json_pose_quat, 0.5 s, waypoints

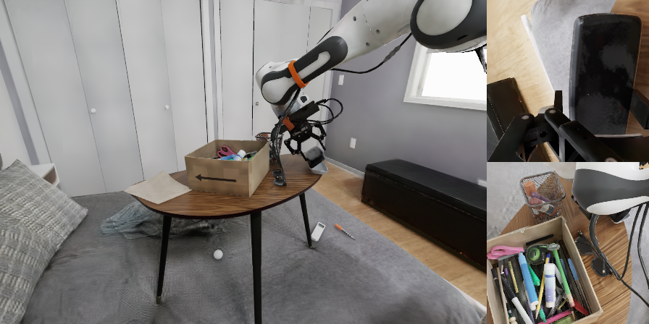R 616 -38 53, -34 -42 -84, 53 66 -54, 70. Camera 32 611 298, 82 -49 -30, -52 -85 -3
{"arm": {"position": [0.616, -0.038, 0.053], "rotation": [0.093, -0.319, -0.905, 0.265], "gripper": 0.070}}

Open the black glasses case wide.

{"arm": {"position": [0.617, -0.036, 0.053], "rotation": [0.059, -0.324, -0.930, 0.165], "gripper": 0.064}}
